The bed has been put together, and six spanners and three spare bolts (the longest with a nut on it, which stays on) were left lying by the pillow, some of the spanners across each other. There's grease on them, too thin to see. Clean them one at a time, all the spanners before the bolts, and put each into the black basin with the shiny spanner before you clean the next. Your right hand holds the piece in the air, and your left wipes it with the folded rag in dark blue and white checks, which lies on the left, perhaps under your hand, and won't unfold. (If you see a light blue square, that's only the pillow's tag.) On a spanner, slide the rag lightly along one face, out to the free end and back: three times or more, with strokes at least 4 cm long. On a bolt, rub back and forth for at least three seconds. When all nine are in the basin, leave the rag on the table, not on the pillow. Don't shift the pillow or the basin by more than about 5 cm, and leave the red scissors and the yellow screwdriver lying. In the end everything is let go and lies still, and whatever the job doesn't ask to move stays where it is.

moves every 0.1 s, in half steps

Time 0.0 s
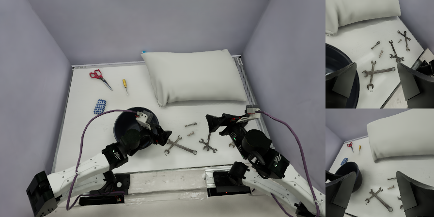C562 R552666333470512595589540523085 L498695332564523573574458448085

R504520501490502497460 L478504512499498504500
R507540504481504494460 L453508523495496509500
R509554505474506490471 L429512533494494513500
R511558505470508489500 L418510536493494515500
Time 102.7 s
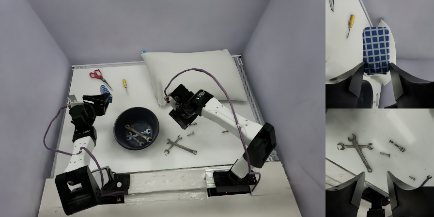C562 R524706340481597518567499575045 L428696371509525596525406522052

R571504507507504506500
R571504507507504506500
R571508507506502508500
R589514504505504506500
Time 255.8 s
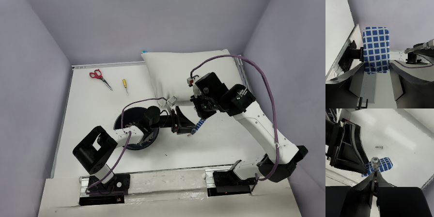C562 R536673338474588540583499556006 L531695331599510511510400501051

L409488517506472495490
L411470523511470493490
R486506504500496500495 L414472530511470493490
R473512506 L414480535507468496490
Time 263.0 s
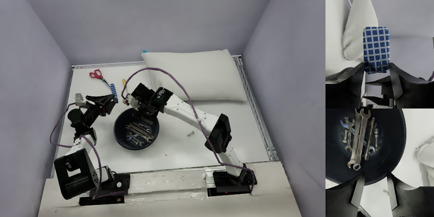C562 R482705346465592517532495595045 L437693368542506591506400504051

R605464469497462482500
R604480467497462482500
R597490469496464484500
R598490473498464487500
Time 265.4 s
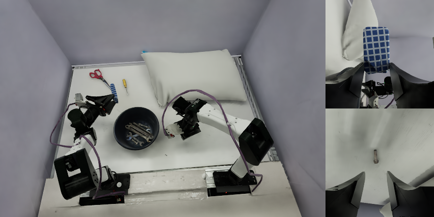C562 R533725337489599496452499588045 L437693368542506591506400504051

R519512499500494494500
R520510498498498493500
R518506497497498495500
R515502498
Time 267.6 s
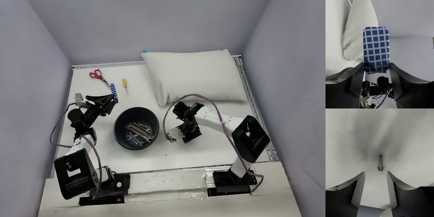C562 R536735336495600492449504586045 L437692368542506591506400504051

R481524507507500506500
R484520506507500506500
R486520506505502506500
R489522503
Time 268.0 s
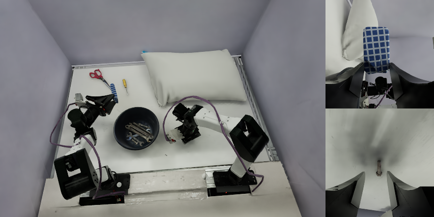C562 R536738336494600493449502586045 L437692368542506591506400504051

R489522503
R489520503
R489514503
R489508503
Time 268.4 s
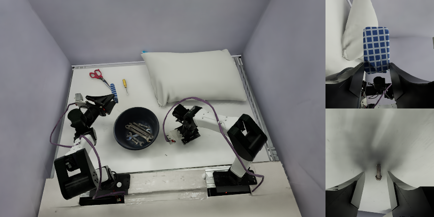C562 R536740336493600494449502586045 L437692368542506591506400504051

R489506501
R489504501
R491504502
R492504500
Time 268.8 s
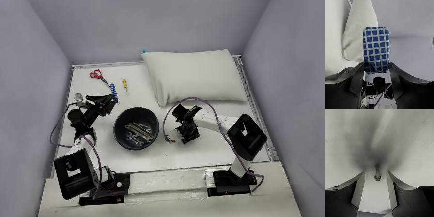C562 R535740336493600494449501586045 L437692368542506591506400504051

R492504500
R494502498
R496500501
hold
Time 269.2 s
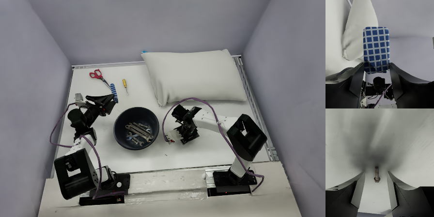C562 R534741336492600495450500587045 L437692368542506591506400504051

hold
hold
R500500500500498500460
R501500498500498500460
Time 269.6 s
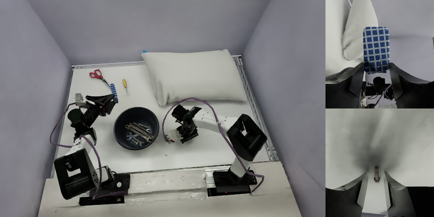C562 R534741336492600495450500587020 L437692368542506591506400504051

R501500498500498500468
R501500498500500500492
R500500500500500500493
R500500500500500500493
R500476500
R500454500
R498432501501516504493
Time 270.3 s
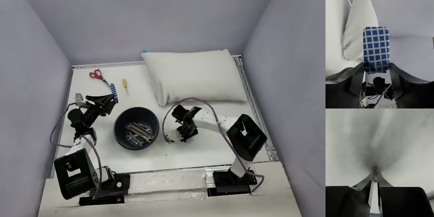C562 R535740336493600494450502587008 L437692368542506591506400504051

R494412505505530512493
R492398506507544517493 L526500489500508500490
R493396504507552519493 L551500478500516500490
R496406505505552518493 L575502466500524500490
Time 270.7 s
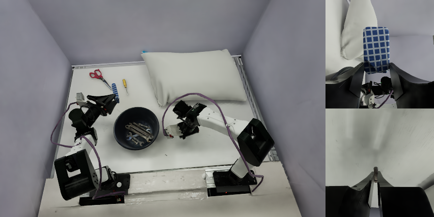C562 R534730336488599498462497592008 L438692368543506590506400503051

R499418504503550518493 L589506456498528499490
R501426502502546515493 L592520451494530498490
R499426504504544516493 L593532447490530499490
R498424508506544516493 L591538446486530498490
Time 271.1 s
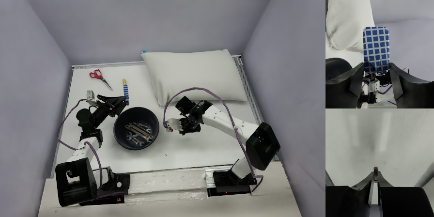C562 R534722336483599502485495599008 L454688363557502582507400497051

R498422508505542518493 L590536446486530498490
R498436508506532514493 L561536458487522500490
R498436508506532514493 L560538460487520500490
R498436506506534514493 L565538459485522500490
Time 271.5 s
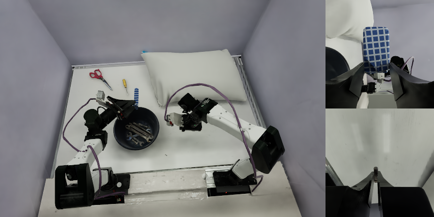C562 R534716336480598505498494600008 L464688358566502575507400496051

R500428508506538516493 L581538451487526500490
R498434512508530515493 L562536460487520500490
R500432513508532515493 L558536461487518502490
R502432509508534515493 L560536462489518503490
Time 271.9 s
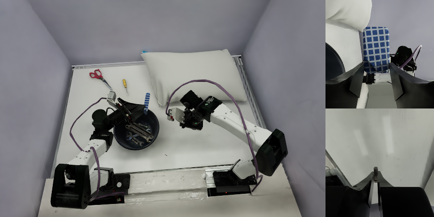C562 R534710336477597509513494599008 L476688352577502564506400496051

R502428509508538515493 L573536457489522503490
R501434511509532513493 L557534465489518503490
R503432511511532514493 L555534471489516503490
R507432512509534513493 L559532472491516503490
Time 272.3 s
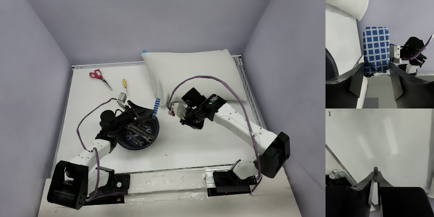C562 R533705335474596512525495597008 L486689347583503555506400497051

R509428513511540514493 L576528464493522504490
R506434514511532512493 L559520472495518503490
R507434512511534512493 L555510477498516501490
R509432513511534514493 L560502481500516500490
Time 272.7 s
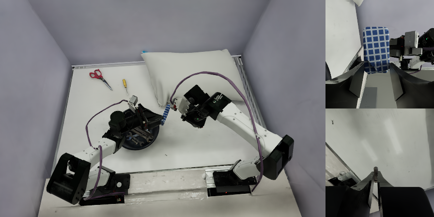C562 R534699335473595517539495592008 L497692341589506544507400500051

R509426513511540514493 L575502473500522500490
R509434513511532512493 L559504476500518500490
R509432511513534512493 L557502477500516500490
R511434512511536512493 L561500477500518500490
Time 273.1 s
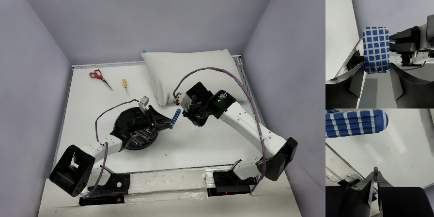C562 R534693336472594521552496585008 L508692336594506534507400498051

R511426512512540514493 L579496474500522500490
R509434513512532514493 L561500477500518500490
R511434512513532512493 L556498481499516502490
R512436510511532512493 L549498483499516502490
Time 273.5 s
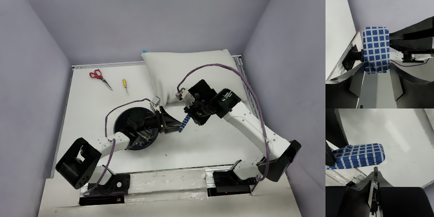C562 R534689336472593525561497579008 L517691332597506524507400497051

R511434512511532512493 L555496483499516502490
R511438512511530512493 L552504480497516503490
R509448511512526510493 L539512482494514505490
R499446516514524515493 L535514481494514505490
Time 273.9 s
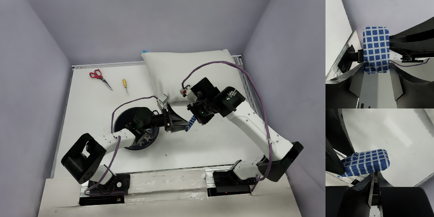C562 R537684335478593528571496570008 L525688332598504518505400494051

R492440520518524518493 L531512480494514505490
R485438523518522522493 L530512478494514507490
R480436523520522525493 L528514475492514506490
R475438526520520525493 L527518473491514508490
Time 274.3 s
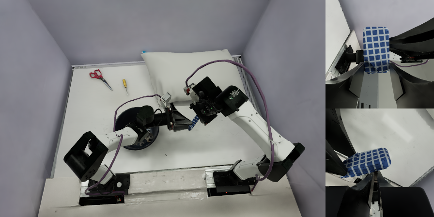C562 R540682334482594530577495563008 L528686332599503516504400493051

R473436527521518527493 L527522473491516508490
R468436530521518527493 L528522471491516508490
R465442533521514527493 L523528471491514510490
R461446532521510527493 L519532470491514510490
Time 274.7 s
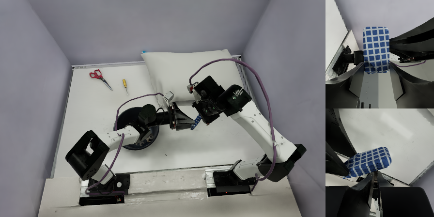C562 R542679334485594531582494558008 L530683332599501515502400492051

R458452535520506529493 L515538471488514511490
R455454537523504528493 L512540472488512511490
R455456539523502528493 L512540472488512511490
R455456539523502528493 L512540472488512511490
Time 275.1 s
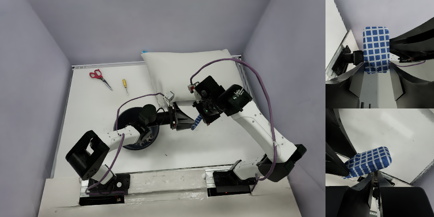C562 R542679333485594531582494556008 L531683332599501514502400492051

R455456539523502528493 L510540474490512512490
R454458541523502528493 L508542475490512512490
R452464540522500525493 L507546477490510514490
R455468539522498525493 L506550475487510515490
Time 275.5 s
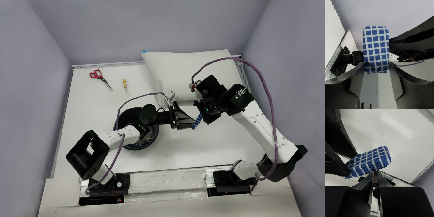C562 R542677333485593532583495555008 L531682332599499514500400491051

R455470539520498525493 L506552475487510515490
R455472539520498525493 L506552475487510515490
R455472539520498525493 L506552475487510515490
R455472537520498523493 L506552475487510515490
R455474537520498523493 L506554475487510517490
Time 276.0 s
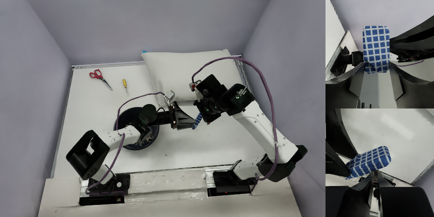C562 R542677334484593533584495555008 L531681332599498514500400491051

R458474535518498522493 L506554475487510517490
R458476535518498522493 L506554475487512517490
R458476535518498522493 L506554475487510517490
R458476535518498522493 L506554475487510517490
R460478534517498520493 L506556475487510517490
R461478532517498520493 L506554475487510517490
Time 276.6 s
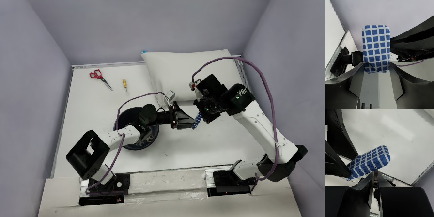C562 R541676334483593534584495554008 L531681332599498514500400490051

R461478532517498520493 L506556475485510516490
R462478530517498520493 L506556475485510516490
R464478531517498520493 L506556475485510516490
R464478531515496519493 L506556475485510516490
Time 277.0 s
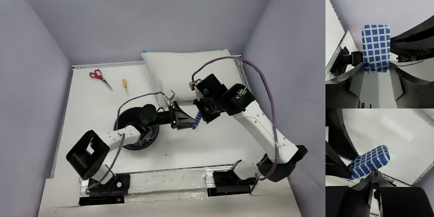C562 R541676334483592534584495554008 L531681332599498514499400490051

R464480529515496519493 L506556475487512517490
R464480529516496517493 L506556475487512517490
R465480527516496517493 L506556475485510516490
R467480528516498517493 L506556475487510517490
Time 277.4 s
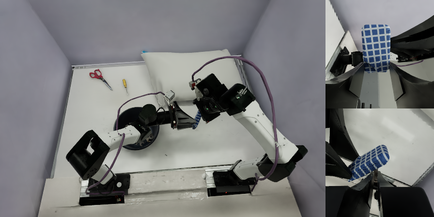C562 R541676335482592535584496554008 L531681332599498514499400490051

R467482526514498517493 L506556475487510517490
R467482526514496517493 L506556475487512517490
R467482526514498517493 L506558475485510516490
R467482526514496517493 L506556475485510516490
R467482526514498517493 L506558475485510516490
R467482526514496517493 L506556475487510517490
R467482526514496517493 L506558475487512517490
R467482526514496517493 L506558475485512516490
R467482526514498517493 L506556475487512517490
R467482526514496517493 L506558475485512516490
R500500500500500500493 L500500500500500500490
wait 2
L501504498
L501506498
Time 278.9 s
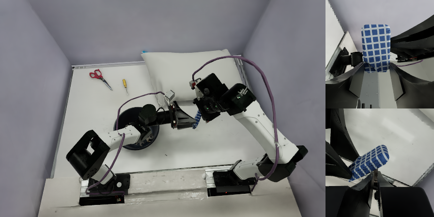C562 R541675335482592535584496554008 L531680332599497514498401490051

L501506498
L483508507496504505490
L468510517493508508490
L459528513493512510490
R503504497 L457544504490514514490
R514508494496500493493 L462554495490512512490
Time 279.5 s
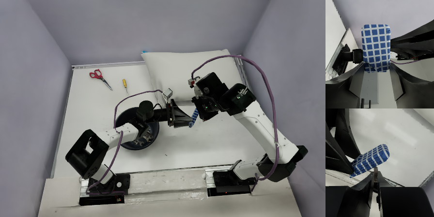C562 R537674336476590537584500555008 L528682334600500510501400493051

R522510490495502488493 L466556490490510512490
R528512490496502486493 L471548491493506508490
R531514486494502484493 L473540500498502506490
R531514486494502484493 L475530507501498502490
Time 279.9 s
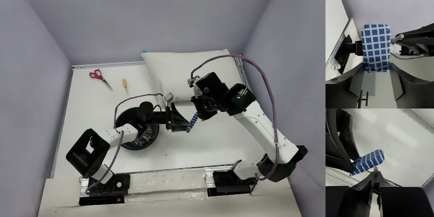C562 R537674337475589537583500555008 L526687330600505503505400498051

R529512486494502486493 L477532508501498502490
R525512487493502488493 L477530508501496502490
R517510491494502492493 L479528508503496503490
R511506493497500495493 L477526508504496501490
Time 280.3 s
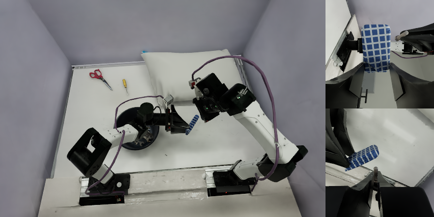C562 R540675335480591536584497554008 L525691329600507500507400499051

R503504497 L478522510504496501490
L479520513504494501490
L481514515506494500490
L480510517506492500490
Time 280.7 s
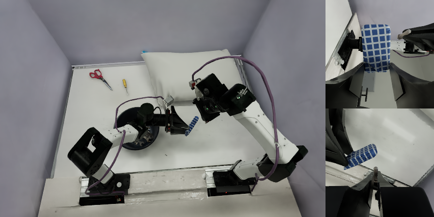C562 R540675335481592535584497554008 L525692328600508499508400500051

L481510515506492500490
L480510517504492499490
L483506514504494499490
L491498510505496497490
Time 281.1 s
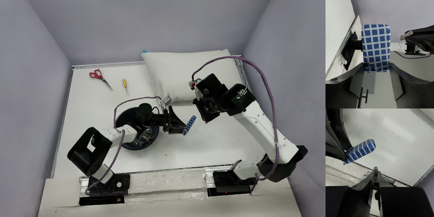C562 R540676335481592535584497554008 L523694330600509502509400500051

L497492503506498495490
L498494499
L498496499
hold
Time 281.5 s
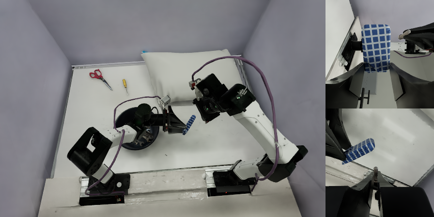C562 R540676335481592535584497554008 L523694330600507502507400497051

hold
hold
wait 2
R489496507503500505493
R481492513506498508493
